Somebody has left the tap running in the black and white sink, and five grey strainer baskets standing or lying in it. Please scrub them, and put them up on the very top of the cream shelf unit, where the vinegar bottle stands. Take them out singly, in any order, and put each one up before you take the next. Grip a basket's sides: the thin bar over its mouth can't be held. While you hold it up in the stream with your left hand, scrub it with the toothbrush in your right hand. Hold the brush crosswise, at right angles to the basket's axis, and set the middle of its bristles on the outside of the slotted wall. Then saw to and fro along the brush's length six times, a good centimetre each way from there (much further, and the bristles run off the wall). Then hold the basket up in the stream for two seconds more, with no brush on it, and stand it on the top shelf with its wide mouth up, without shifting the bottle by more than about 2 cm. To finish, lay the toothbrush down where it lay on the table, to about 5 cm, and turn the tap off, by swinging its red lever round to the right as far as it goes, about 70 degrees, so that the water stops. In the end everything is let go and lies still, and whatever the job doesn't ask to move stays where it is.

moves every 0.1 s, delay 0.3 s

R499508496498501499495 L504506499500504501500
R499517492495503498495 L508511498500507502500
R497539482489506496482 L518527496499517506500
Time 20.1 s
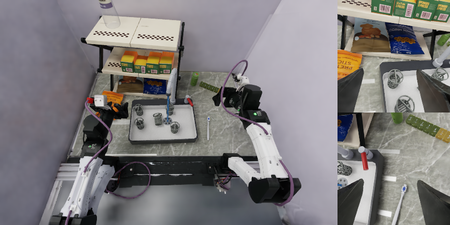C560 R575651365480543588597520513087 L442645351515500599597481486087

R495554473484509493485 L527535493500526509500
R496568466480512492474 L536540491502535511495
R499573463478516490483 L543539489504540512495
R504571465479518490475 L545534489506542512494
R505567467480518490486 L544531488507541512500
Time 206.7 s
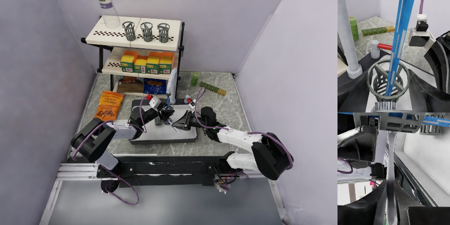C560 R511676335409526532531594513012 L509666358584488554552487416057

R501502501
R501502501
R501502501
R501502501
R501502501
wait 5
R496501505
R492501511499499499490
R492501511
R493497510
R498490500503499502490
R503487493504498503490
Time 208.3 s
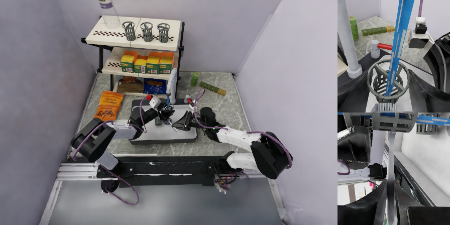C560 R510678336410529532534594511012 L509666358584489554552487416057

R507488487505498504490
R510489483505498504490
R507491487504498504490
R502492493503498503490
R495493503502498502490
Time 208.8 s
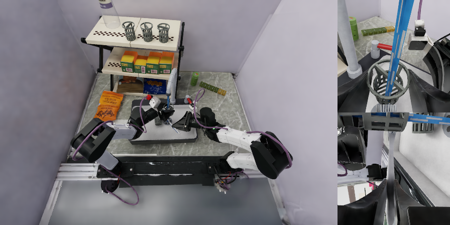C560 R512679334410529533534593510012 L509666358584488554552487416057

R491494510
R487494515500498501490
R483489520
R485482517503498503490
R489482511504497504490
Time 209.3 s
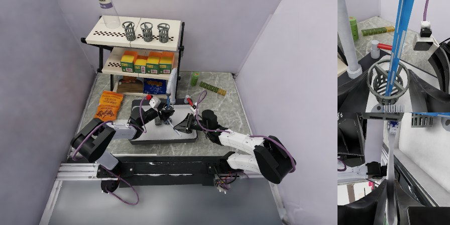C560 R513680333410530533535593509012 L509666358584488554552487416057

R497485499504497504490
R502486492505497504490
R506487487505497505490
R510488482506497505490
R507490486505497504490
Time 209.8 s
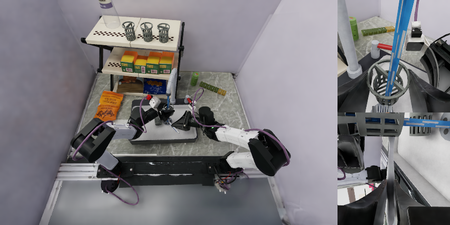C560 R510680337411531533536593508012 L509666358584488554552487416057

R502490493504498503490
R495491504502498502490
R490492510501498502490
R486492516
R483489521501498502490
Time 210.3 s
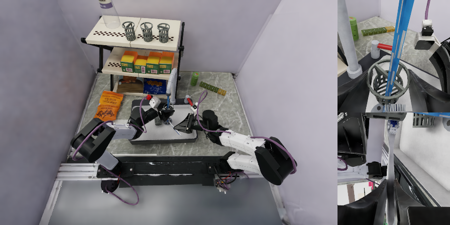C560 R513678332410528534534593511012 L509666358584488554552487416057

R486484516503497503490
R489482511504497504490
R497483500505497504490
R503486492505497504490
R507486487505497505490
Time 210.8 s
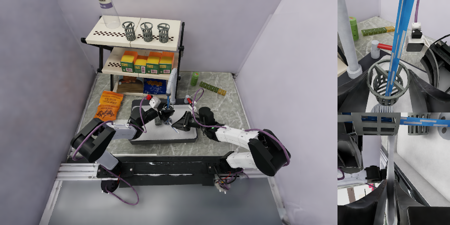C560 R510680337411532533536593508012 L509666358584488554552487416057

R510488482505497505490
R507490487504498504490
R503492493504498503490
R496493503502498502490
R491494510501498502490
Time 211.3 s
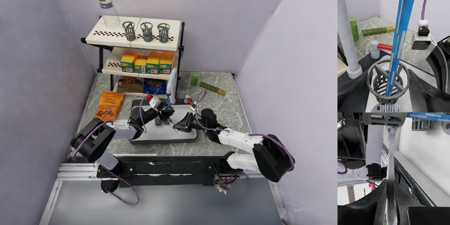C560 R513679333410529534534593511012 L509666358584488554552487416057

R487493516500498501490
R483489521501498502490
R486482517504498504490
R490483511504497504490
R498485499505497504490
